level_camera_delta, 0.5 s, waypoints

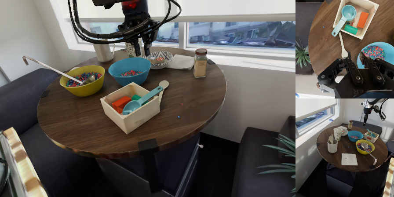R -39 195 510, 4 99 -10, -89 8 44, 31. Camera 354, -7 60 80, 99 11 0

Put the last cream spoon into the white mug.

R545581468488475513499
